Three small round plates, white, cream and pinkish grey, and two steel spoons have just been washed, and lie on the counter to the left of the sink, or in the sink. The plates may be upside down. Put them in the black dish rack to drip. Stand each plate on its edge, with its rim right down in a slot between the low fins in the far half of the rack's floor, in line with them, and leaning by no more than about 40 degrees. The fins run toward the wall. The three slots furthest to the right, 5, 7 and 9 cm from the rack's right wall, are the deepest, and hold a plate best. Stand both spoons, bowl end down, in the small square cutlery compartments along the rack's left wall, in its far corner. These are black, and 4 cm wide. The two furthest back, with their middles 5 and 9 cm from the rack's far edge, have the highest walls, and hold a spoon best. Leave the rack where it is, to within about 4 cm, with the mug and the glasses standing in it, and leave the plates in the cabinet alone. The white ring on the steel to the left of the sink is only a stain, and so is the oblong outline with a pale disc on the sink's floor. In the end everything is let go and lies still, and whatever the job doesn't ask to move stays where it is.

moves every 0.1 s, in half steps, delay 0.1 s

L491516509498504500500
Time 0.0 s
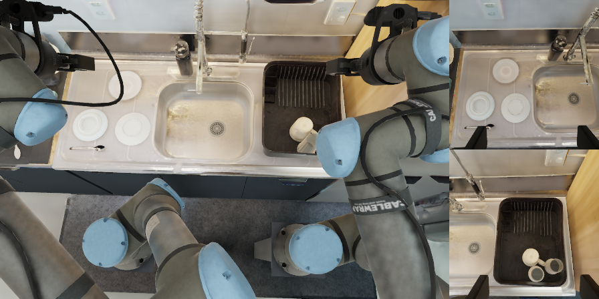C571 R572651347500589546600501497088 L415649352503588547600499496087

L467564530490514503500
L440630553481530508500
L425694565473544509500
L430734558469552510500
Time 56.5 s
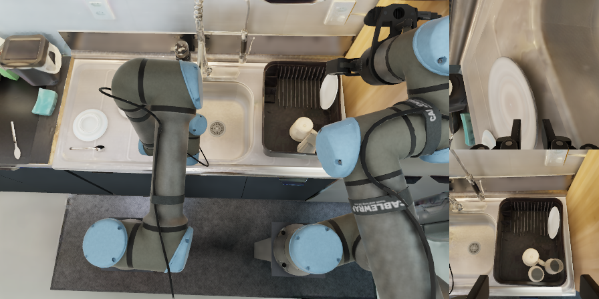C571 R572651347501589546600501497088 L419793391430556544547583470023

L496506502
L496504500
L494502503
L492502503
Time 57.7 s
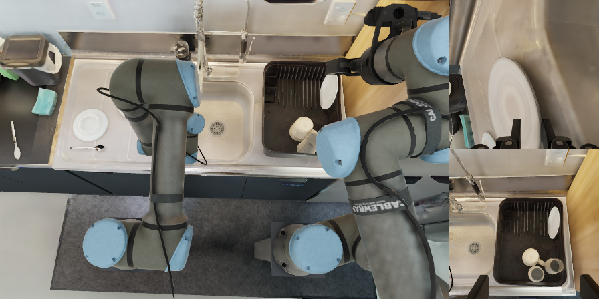C571 R572651347501589546600501497088 L417794393430556544547583470023

L494502503
L494502503
L494500503
L496500500
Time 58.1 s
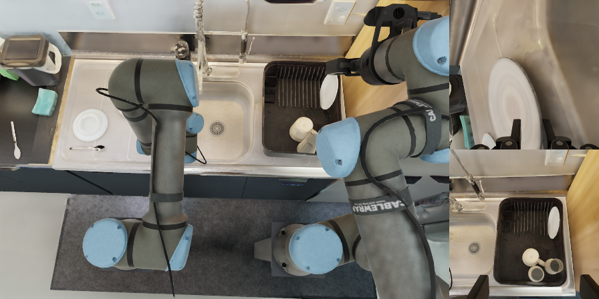C571 R572651347501589546600501497088 L416794393430556544547583470023

hold
hold
hold
L500500500500500500476
L500500500500500500476
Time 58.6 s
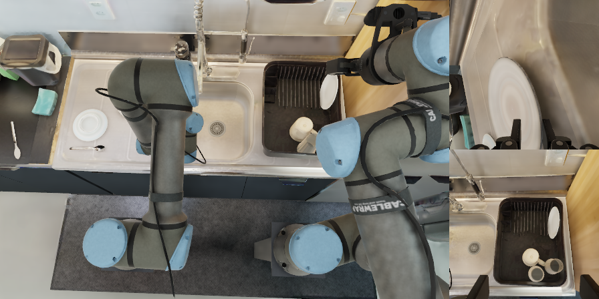C571 R572651347501589546600501497088 L416794393430556544547583470023

L500500500500500500476
L500500500500500500492
L500500500500500500494
L500500500500500500494
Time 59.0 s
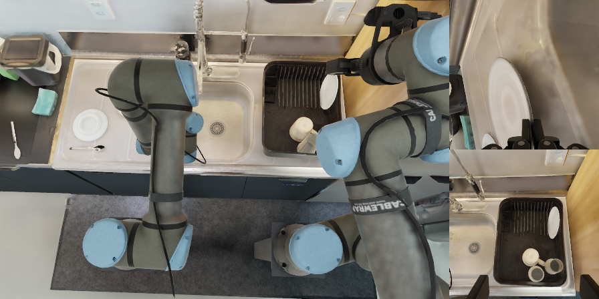C571 R572651347500589546600501497088 L416794393430556544547583470006

L500502500500500500494
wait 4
L500492500
L500484500
L500472500
L500466500
L500464500
L500464502
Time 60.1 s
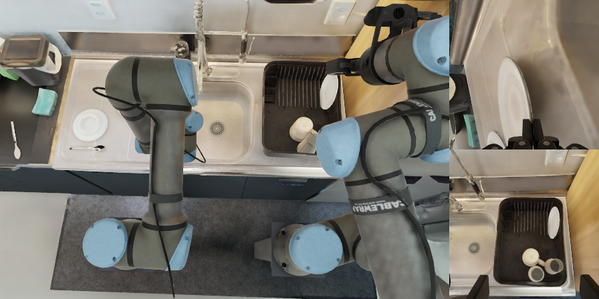C571 R572651347500589546600501497088 L416790393430556544547583469005

L500464502
L500462502
L500472500
L500484502
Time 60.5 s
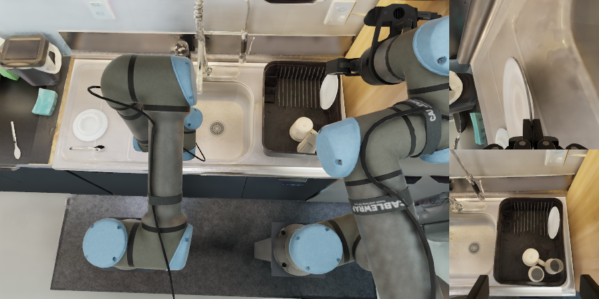C571 R572651347500589546600501497088 L416784393430556544547583469004

L500496502
L500496502
L500496502
L500496502
hold
L518496484
L561494440502502504495
L608488387503508506495
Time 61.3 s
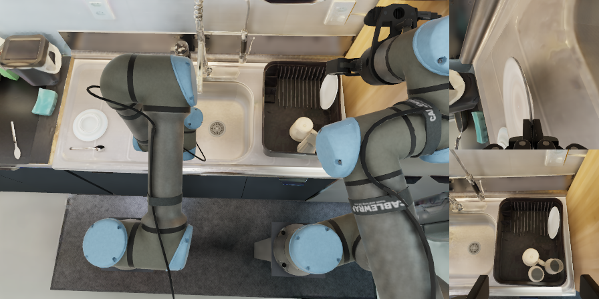C571 R572651347500589546600501497088 L418783391430556544547583470004

L624478355505512509495
L604472357505512509495
L567474400507508507495
L529486452502504504495
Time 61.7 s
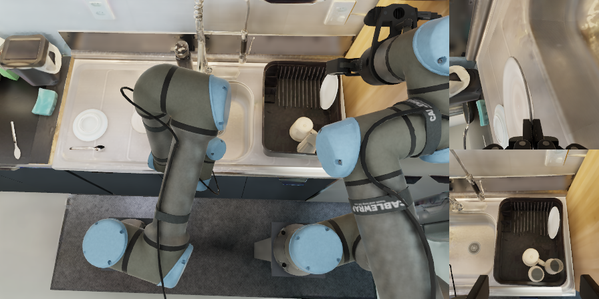C571 R572651347500589546600501497088 L438779367430551550541586470004

L507496487
hold
hold
hold
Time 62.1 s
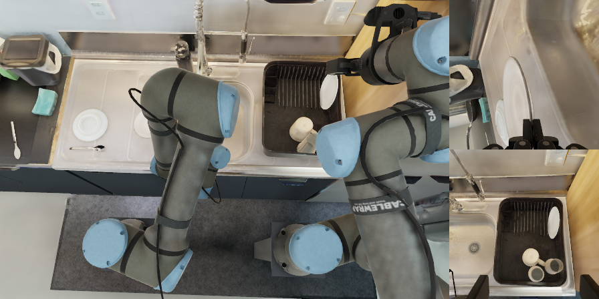C571 R572651347500589546600501497088 L440778364430550551540587470004

hold
L526496515505504493495
L597484555516512478495
L703458601529522454495
L806416619535530434495
L722432575522522451495
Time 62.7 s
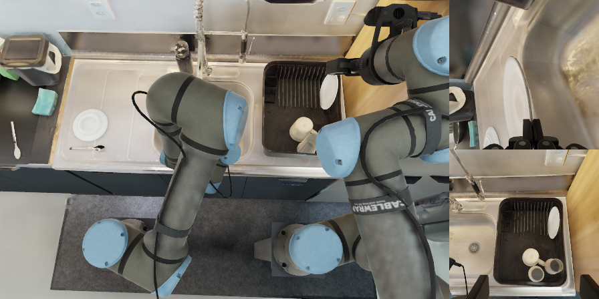C571 R572651347500589546600501497088 L463773375445555563553581475004

L757398546520526445495
L802362515517530436495
L765372509514526444495
L726370474506522451495
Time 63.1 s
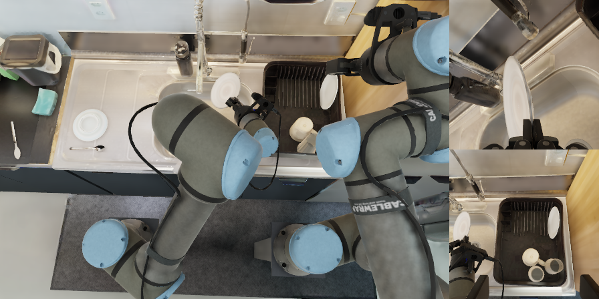C571 R572651347501589546600501497088 L516752384480560578576559473004

L704370452503522455495
L676382457503518459495
L587436470500510480495
L529480491499502492495
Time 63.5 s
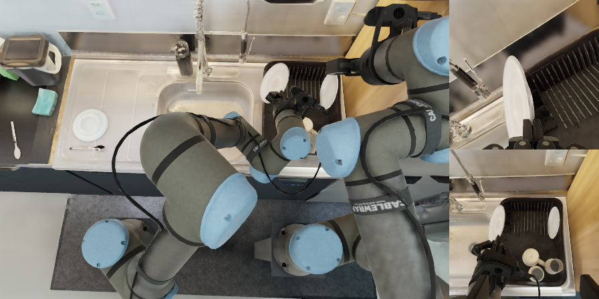C571 R572651347501589546600501497088 L548731377505560580585540465004

L525482493499504494495
hold
hold
hold
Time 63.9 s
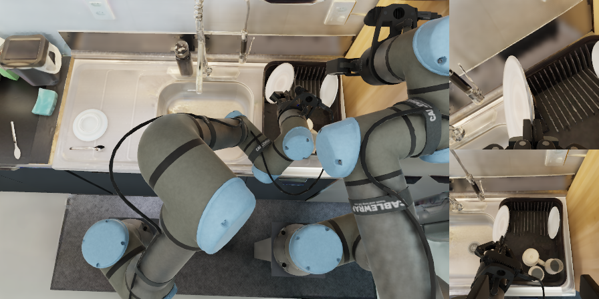C571 R572651347501589546600501497088 L552729376508560579585537463004

hold
L513504509498498496495
L549518526488498483495
L598538549474496469495
L634550565460492454495
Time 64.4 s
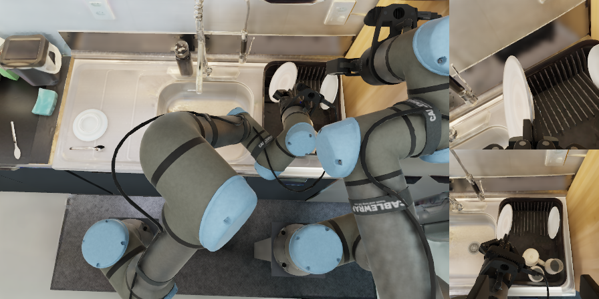C571 R572651347501589546600501497088 L557731379511563577588530463004

L649550569450488449495
L644544564446484448495
L627532554448482454495
L599522539455484463495
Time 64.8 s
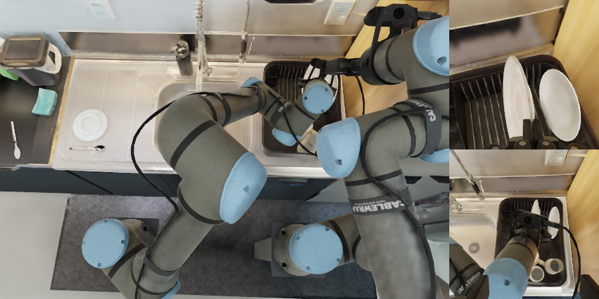C571 R572651347501589546600501497088 L583738391529578556594489467004

L561512523469490475495
L527508509487496489495
L506506501
L500504500
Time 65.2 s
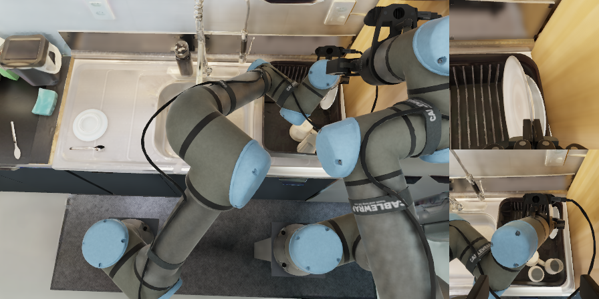C571 R572651347501589546600501497088 L594740395537581545593471477004

hold
L502504498
L502504498
hold
hold
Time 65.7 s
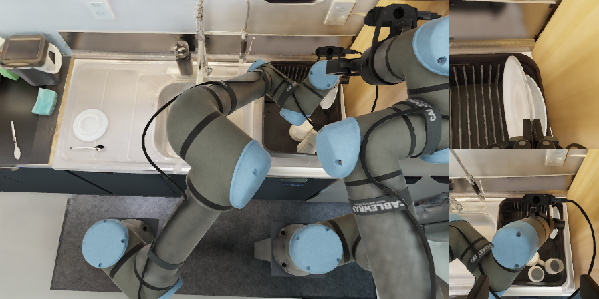C571 R572651347501589546600501497088 L594740395537581545593471476004

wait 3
L502512502
L504524502
L506530501500498500495
L506526501
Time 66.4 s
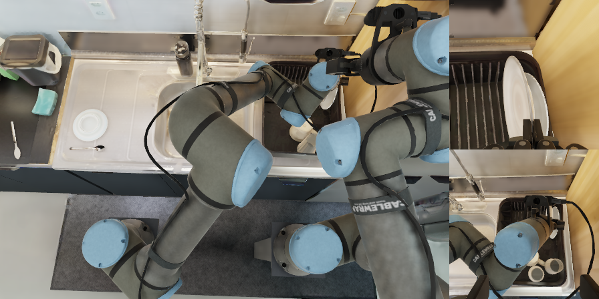C571 R572651347501589546600501497088 L594743395537582545593471476004

L504524504502496502495
L504522504
L502518502
L502514500
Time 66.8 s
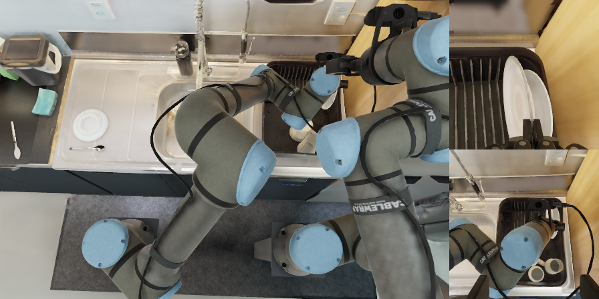C571 R572651347501589546600501497088 L595748396535581546593472478004

L500514500
L500516500
L500514500
L500514500
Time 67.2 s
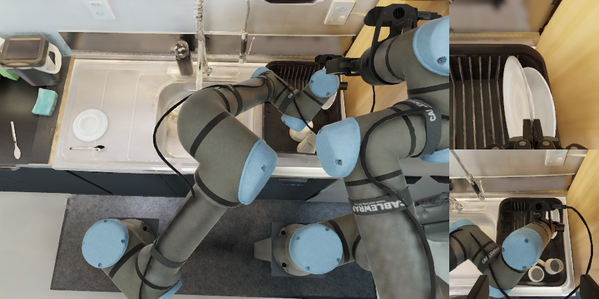C571 R572651347501589546600501497088 L596750396535581546593472478004

L500512500
L498510502
L498508502
L498508502
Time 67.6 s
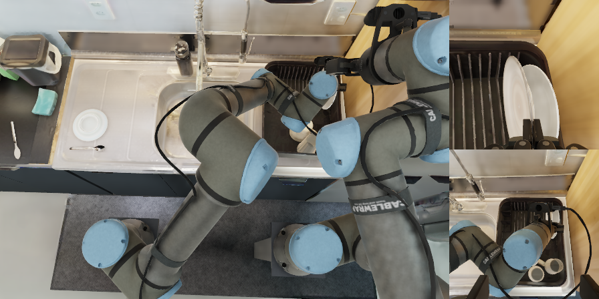C571 R572651347501589546600501497088 L596752395535581546593472478004

L500508502
L500506502
L500506502
L498504500
